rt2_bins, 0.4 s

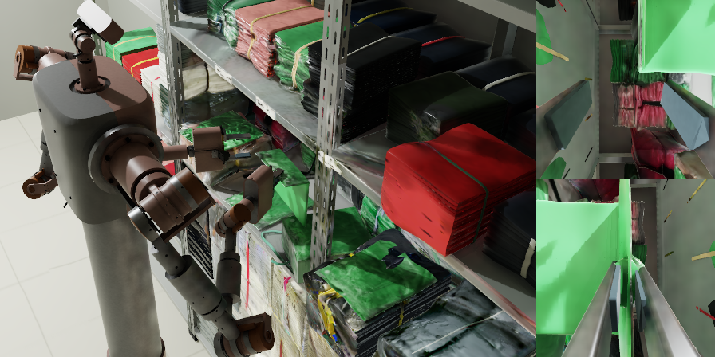R 480 -52 278, 88 48 -3, 4 0 100, 10. L 465 107 293, 93 -37 0, 0 1 -100, 61. Camera -386 -1361 1378, 44 69 -58, 84 -54 0

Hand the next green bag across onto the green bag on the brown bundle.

0 149 172 164 129 122 142 255 128 128 128 128 128 128 60
